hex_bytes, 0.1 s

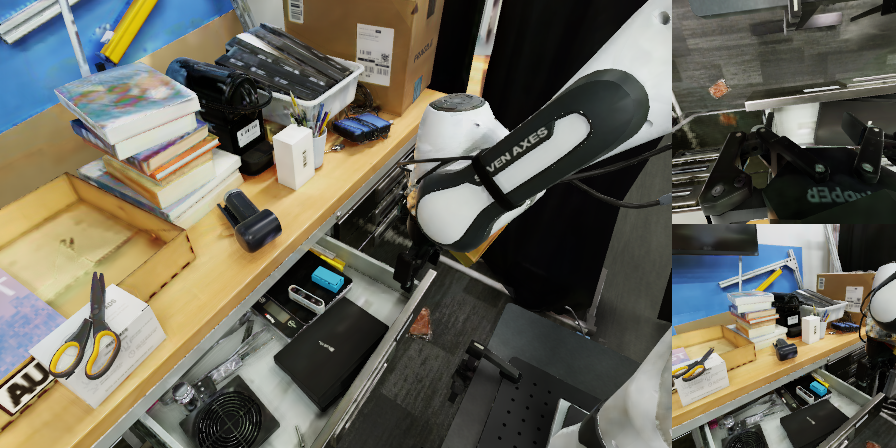R 155 589 472, 1 100 -3, -67 -2 -74, 81. Camera 935, 0 69 72, 100 0 0

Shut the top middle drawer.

8577E78FE7F77F07D3014
